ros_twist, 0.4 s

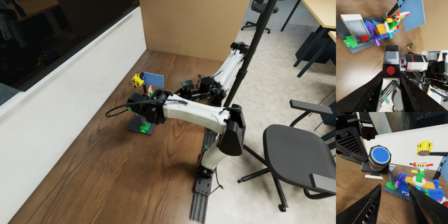R 251 -7 211, 88 46 -8, 46 -89 -3, 53. L 279 102 246, 10 -71 -70, -35 -68 64, 33. Camera 117 508 782, 19 -59 -79, -95 -31 0

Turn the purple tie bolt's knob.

right_twist: {linear: {x: 0.092, y: -0.070, z: -0.060}, angular: {x: -0.50, y: 0.15, z: -0.21}}
right_gripper: {position: 0.054}
left_twist: {linear: {x: 0.072, y: -0.020, z: 0.030}, angular: {x: 0.62, y: -0.13, z: 0.29}}
left_gripper: {position: 0.019}
